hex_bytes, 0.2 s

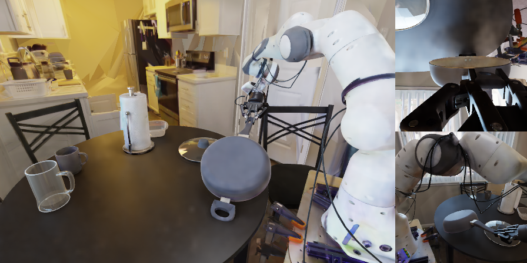R 250 347 893, -34 56 -75, 91 -2 -42, 29. Camera 527, 0 41 91, 100 1 0

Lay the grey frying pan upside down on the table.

8E37FF8558068407F7FFF
